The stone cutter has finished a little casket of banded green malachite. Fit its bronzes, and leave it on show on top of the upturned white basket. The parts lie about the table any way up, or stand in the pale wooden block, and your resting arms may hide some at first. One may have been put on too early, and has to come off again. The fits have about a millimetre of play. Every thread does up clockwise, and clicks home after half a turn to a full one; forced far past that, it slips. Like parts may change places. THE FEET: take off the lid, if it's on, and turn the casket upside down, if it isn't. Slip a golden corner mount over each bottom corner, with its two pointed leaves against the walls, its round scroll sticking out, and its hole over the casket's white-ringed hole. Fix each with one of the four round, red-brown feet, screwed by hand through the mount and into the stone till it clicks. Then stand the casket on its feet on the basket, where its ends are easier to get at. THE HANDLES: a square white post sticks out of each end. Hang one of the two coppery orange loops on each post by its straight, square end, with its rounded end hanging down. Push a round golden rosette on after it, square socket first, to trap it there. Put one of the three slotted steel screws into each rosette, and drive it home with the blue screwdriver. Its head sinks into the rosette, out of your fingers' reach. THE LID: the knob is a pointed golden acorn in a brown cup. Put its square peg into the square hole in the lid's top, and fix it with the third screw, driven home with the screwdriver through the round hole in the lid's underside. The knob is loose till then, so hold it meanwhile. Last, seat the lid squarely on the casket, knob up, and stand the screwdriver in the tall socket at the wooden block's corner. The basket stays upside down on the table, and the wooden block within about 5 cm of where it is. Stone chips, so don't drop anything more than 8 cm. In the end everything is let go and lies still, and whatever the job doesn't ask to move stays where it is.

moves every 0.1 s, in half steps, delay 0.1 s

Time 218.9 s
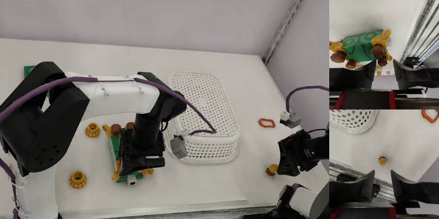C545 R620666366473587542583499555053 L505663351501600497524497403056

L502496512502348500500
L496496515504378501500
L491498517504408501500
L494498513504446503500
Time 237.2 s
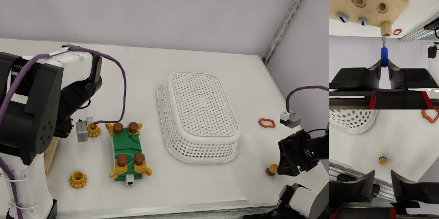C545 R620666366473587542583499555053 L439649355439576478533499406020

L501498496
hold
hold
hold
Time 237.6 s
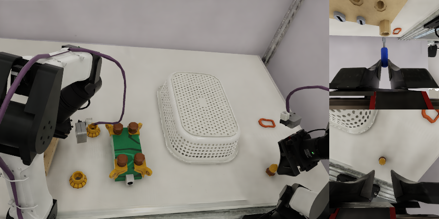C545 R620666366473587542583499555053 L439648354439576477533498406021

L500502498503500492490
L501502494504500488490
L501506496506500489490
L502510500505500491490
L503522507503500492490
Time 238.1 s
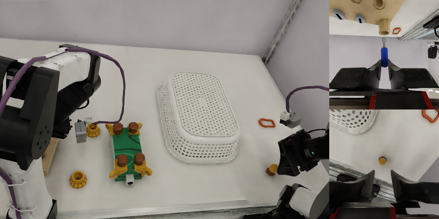C545 R620666366473587542583499555053 L438647353440577479533500405021

L504532511503500492490
L506540513505500493490
L506544515505500493490
L506546515505500493490
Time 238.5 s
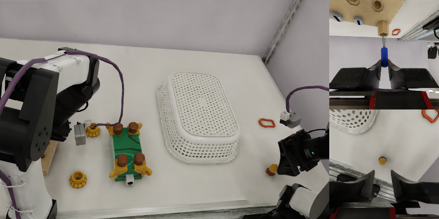C545 R620666366473587542583499555053 L438650352440577479533500405021

L506546515503500494490
L504544513501500494490
L504542513
L504536511
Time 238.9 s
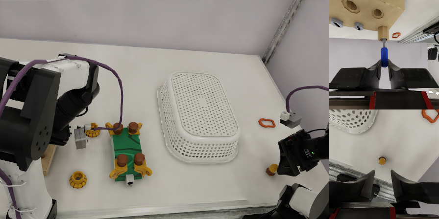C545 R620666366473587542583499555053 L438654352440577480533500405021

L504530511499500494490
L504526511
L504522511
L504522511
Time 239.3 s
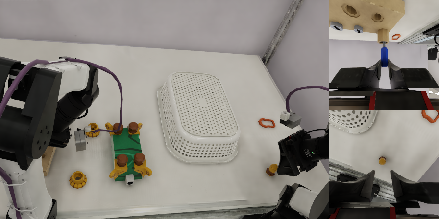C545 R620666366473587542583499555053 L438655352440578480532501405021

L504520511
L505520509
L503518509
L503512507
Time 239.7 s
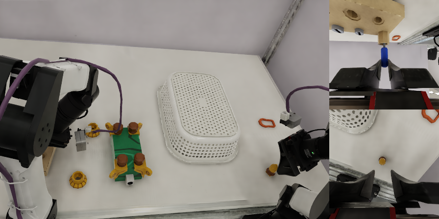C545 R620666366473587542583499555053 L438657353441578479533499405021

L501506504
hold
hold
hold
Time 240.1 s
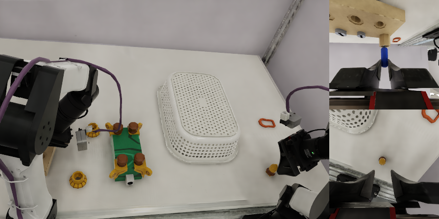C545 R620666366473587542583499555053 L439658354442579480532499405021

hold
L500500500
L500504502
L498508502
L498512502502500500490
L498512502
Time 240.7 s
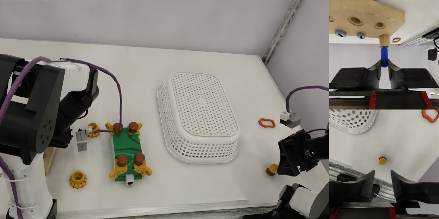C545 R620666366473587542583499555053 L439659354442579479533498405021

L498512502
L498508502
L498506502
hold
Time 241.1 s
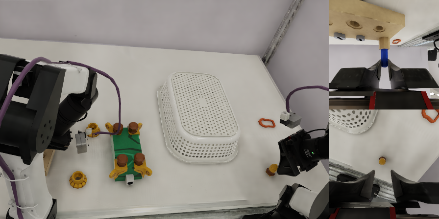C545 R620666366473587542583499555053 L439660353443579479533499405021

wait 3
L499502504
L501504504
L501510504
L501516506
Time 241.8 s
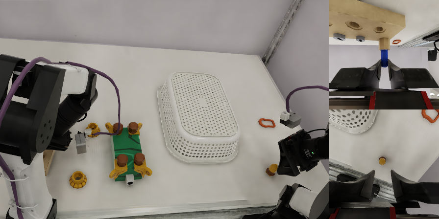C545 R620666366473587542583499555053 L438661353443579479533499405021

L501520504
L503520505
L502514502
L502508502
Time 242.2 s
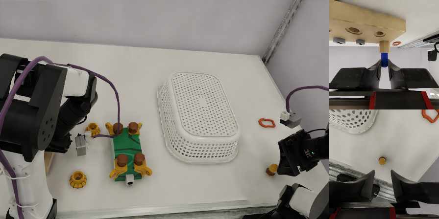C545 R620666366473587542583499555053 L438663353442579479533499405021

L502506502
L502502502
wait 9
L502502502500500500534
L502502502500500500534
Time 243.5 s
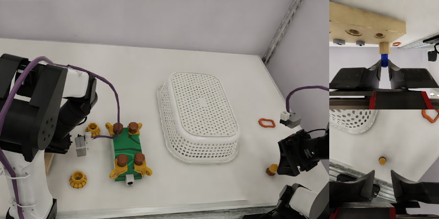C545 R620666366473587542583499555053 L438664353442579480533499405022

L502502502500500500531
hold
L499496496
L499496496
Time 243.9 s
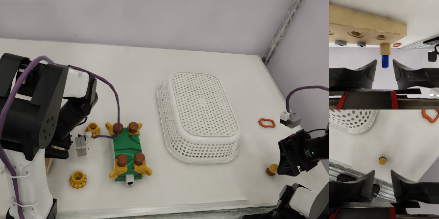C545 R620666366473587542583499555053 L438665354442579480533500405053

L499496496
R498508510502502500500 L501496496
R499516522 L501496496
R496526528 L506484489494498499500
R494534527 L511472481490494500500
R494538523 L526452490492494501500
R495538521502506498500 L540434502
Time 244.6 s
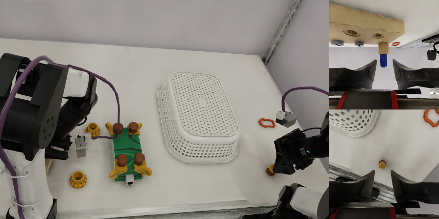C545 R618670369471587540582502557053 L439662352443578477534497406053

R497532518502506498500 L543442513500498500500
R498530514 L537458512500498498500
R499524508500504498500 L520476515507488495500
R498520502498502498500 L510486526514478490500
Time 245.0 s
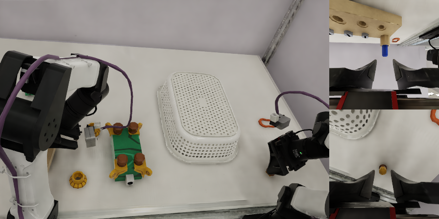C545 R616674371471586541583502556053 L444655356443580479534499406053

R500514500 L500480567534456479500
R502510500 L490474600549438471500
R502508498 L481476633564422465500
R502508498 L481484649571416462500
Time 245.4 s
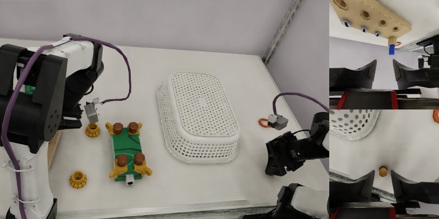C545 R616675371471587540583502556053 L443652367454587484551511415053

R502508498 L483508659575416461510
R502508498 L483524671579414460510
R502506498 L480536677581414460515
R502504498 L479538687585414459509
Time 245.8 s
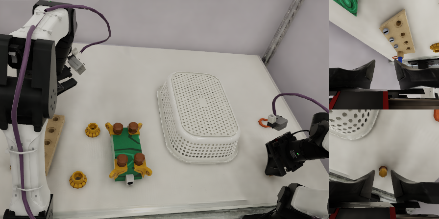C545 R616676371471587540583502556053 L438652388473596499583523449064

L474534692589414459514
L471528698591412460509
L465520699591416462514
L461514700591418464509
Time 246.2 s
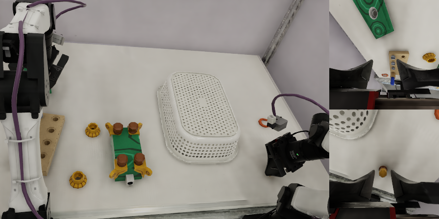C545 R616676371472587540583501555053 L433659410484596522598517495080

L464522668577436474510
L469528637562452481500
L480530588540472488500
L491536547521486493500
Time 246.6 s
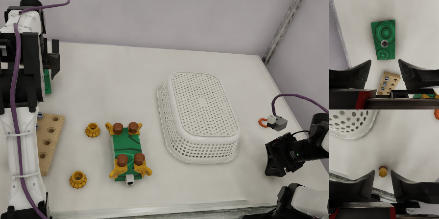C545 R616676371472587540583501555053 L428667429484589543596503529090

L494528527513494496500
L492512525512496498500
L491500529514498498500
L491496531516498500500
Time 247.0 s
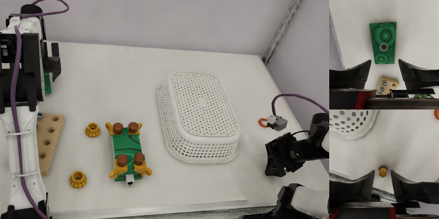C545 R616676371472587540583501555053 L429670429485589542595502531090

L491496529514498500500
L489496529514498500500
L492494527514498500500
L493496521510498500500
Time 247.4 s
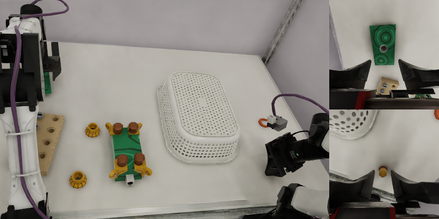C545 R616676371472587540583501555053 L428670431485588545595501531090

L496498514506498499500
L499500506
hold
hold
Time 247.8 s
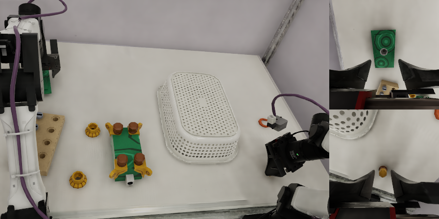C545 R616676371472587540583501555053 L428670432485586548595499532090

hold
hold
R500500500500500500460
R500500500500500500460
R500500500500500500460
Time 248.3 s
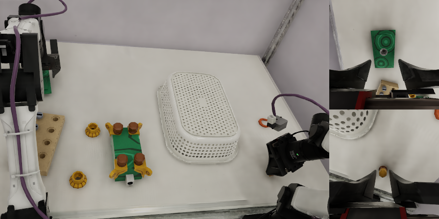C545 R616676371472587540583501555022 L428670432485586548595499532090

R500500500500500500479
R500500500500500500480
R500500500500500500480
L497504504502500500500
L495508509
R495490491495502503490 L492516513
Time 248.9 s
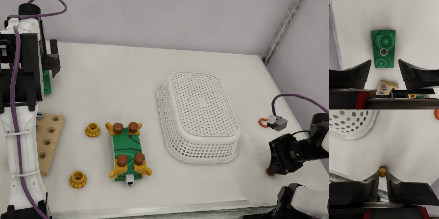C545 R616676371472587540583501555022 L427670432485587548595499532090

R493480481491504505490 L491522519
R489452492489510504490 L490520525
R487424506491518503490 L491514529508500503500
R466396549498522500490 L491508533510500504500
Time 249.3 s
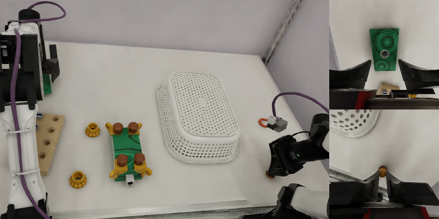C545 R615673369471588537584505553022 L426677433485588545595499533090

R442388576502524498490 L491506533510500504500
R415390590502520498490 L491506531508502503500
R408394595502520498490 L491506529508502503500
R405404603502522498490 L494500523508502503500
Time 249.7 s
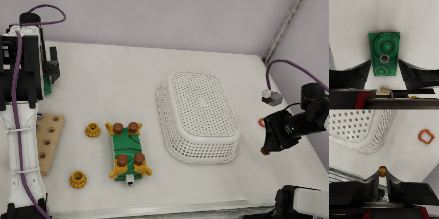C545 R602656382472587540584502554022 L426680435485588545595499533090

R402412608504522501490 L493496521508502503500
R395430613506520501490 L495494517506502503500
R389442616508518501490 L496494515
R380462621508516501490 L496494514
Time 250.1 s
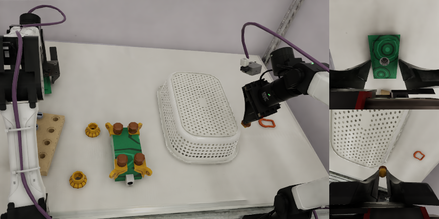C545 R585647397473588539585503552022 L426680436485587547594499533090

R375470628512514502490 L496494510
R395486613516510502490 L496494510
R416500594517508505490 L496494510
R454508560514506504490 L498494510
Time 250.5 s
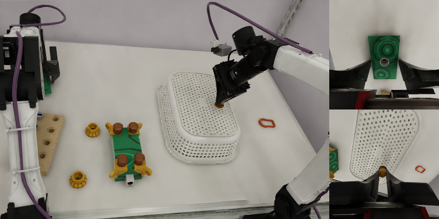C545 R569648410475589538586503551022 L425680436485587547594499533090

R475508541514506504490 L499494506
R485496534514504504490 L499496504
R488494526514504502490 L500496502
R491504521510502502490
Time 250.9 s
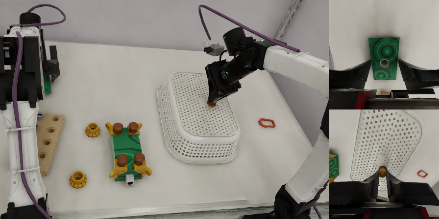C545 R566651413474588539586503550022 L425680437484586548595499533090

R493512517508502499490
R494512513506502499490
R496512512506502499490
R496506512506502499490
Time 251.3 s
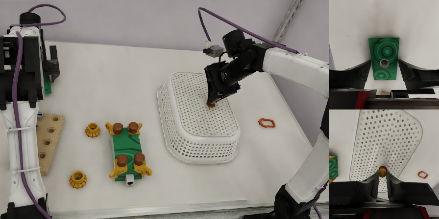C545 R566653413474588540586503550022 L425680437484586548595499532090

R494504511506502499490
R496504510
R496506510
R496504510
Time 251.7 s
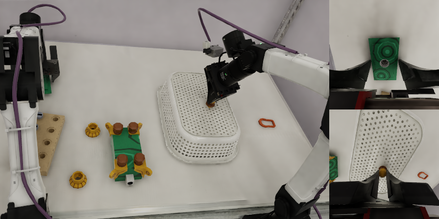C545 R566653414474587541586503550022 L425680437484586548595499532090

R496504510
R497506508
R499504506
R499504504
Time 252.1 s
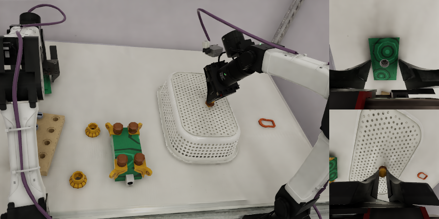C545 R565653415474587543587501550022 L425680437484586548595499532090

R500506502
R500506500
R500506500
R502506498
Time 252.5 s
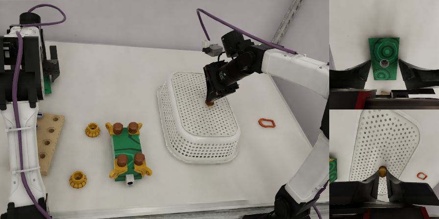C545 R565653415474586543587501549022 L425680437484586548595499532090

R500506498
R500504498
R502506498
R502504498
R500504498
R500504498498500500529 L500498500500500500460
R502504498498500500529 L500498500500500500460
R500504498498500500527 L500498500500500500460
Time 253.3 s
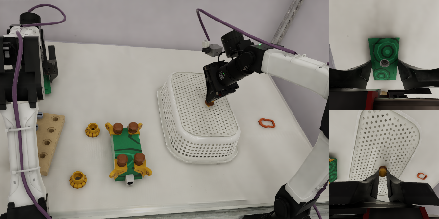C545 R565655415475587542587501549047 L425680437484586548595499532078

R500488500 L500498500500500500460
R497476504506500503500 L500498500500500500460
R497476504 L500498500500500500460
R497478504
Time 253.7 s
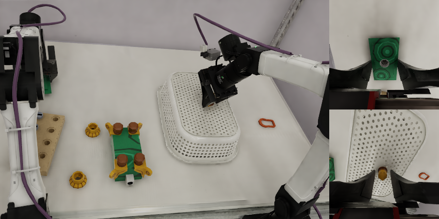C545 R566657414476588541587501549050 L425680437484586548595499532078

R489466521519500511500 L503488496
R480454537533500519500 L503478492496500497490
R475442545554500531500 L517450497505506497490
R475438545567500539500 L528420504513512496490
R480436535576500544500 L572402495525526494490
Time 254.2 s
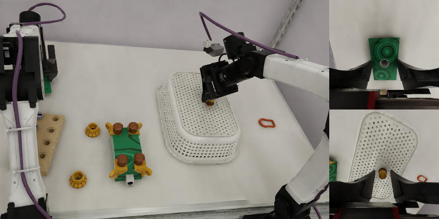C545 R564653417470580552587500549050 L426679437485587547595499532078

R480426537584500547500 L608382482535540493490
R480416535587500550500 L646382462542550490490
R483408534591500553500 L668384463546556489490
R486412526591498551500 L671396466547558487490
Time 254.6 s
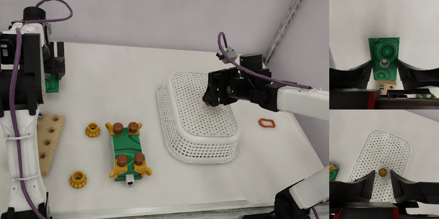C545 R565650416459554573587500549050 L439667430497583556598492517078

R491416517589498550500 L666410461543556486490
R495436509576498542500 L661418456543556486490
R497452504565498536500 L661420452541554486490
R498486502539498524500 L664416451543554486490
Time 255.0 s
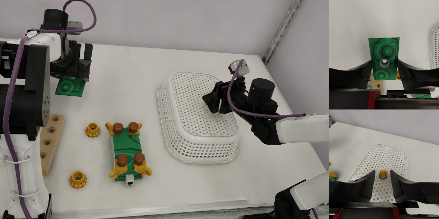C545 R565648416452521585587499549050 L463655421518572567598485489078

R503514496518498513500 L663412453543554486490
R500500500513498508500 L662412450545554485490
R500490502511498508500 L660414448545554485490
R499488504509498505500 L662418448547554483490
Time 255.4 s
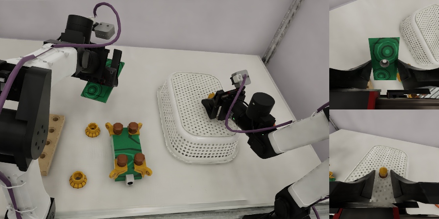C545 R565651415452511587587500549050 L489643410542558570590484459078

R500492502505498505500 L664420449547554483490
L666426447549556481490
L666434445551556482490
L667448439552556480490
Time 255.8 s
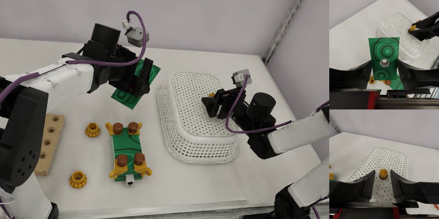C545 R564650415451509587587500549050 L514635401564543564574487434078

L668458435550556479490
L651470439544552480490
L636478444537546484490
L599498461526534488490
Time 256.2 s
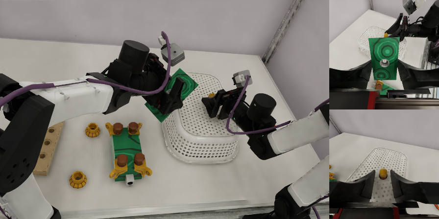C545 R565650415451508587587501550050 L535632391580530552556495417078

L569514470515524494490
L537514484509514495490
L519506493509508495490
L513502496509506495490
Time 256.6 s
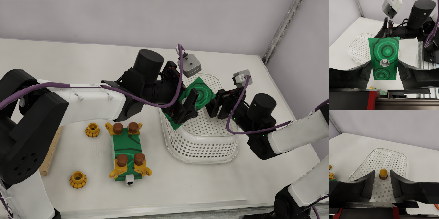C545 R565650415450507587587501550050 L544633387586526544547498411078

L513502494507506495490
L513504494507506495490
L513504494507506497490
L511504494505504497490
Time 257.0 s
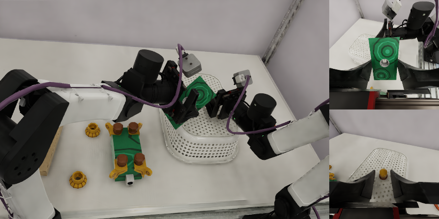C545 R565650415450507587587501550050 L544633387586524544546499411078

L509500495505504497490
L506496499
L502494502
L502496502
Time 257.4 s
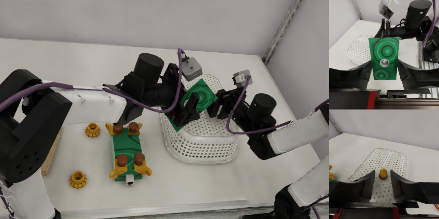C545 R565650415450507587587501550050 L546634386588522543544500410078

hold
hold
hold
hold
R500502500500500500460
